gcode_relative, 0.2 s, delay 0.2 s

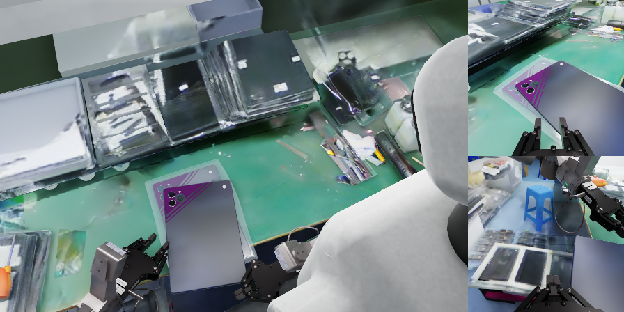R 146 163 36, 5 93 -37, 100 -4 3, 0. L 311 269 49, 51 -79 -33, -84 -54 -2, 26. Camera -5 251 846, 47 -23 -85, -45 -89 0

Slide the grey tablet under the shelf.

T1 G91 G1 X0.0 Y0.0 Z0.3 A0.0 B0.0 C0.0 S0.5
T2 G91 G1 X-23.9 Y0.2 Z1.6 A0.2 B-0.3 C-7.9 S12.4
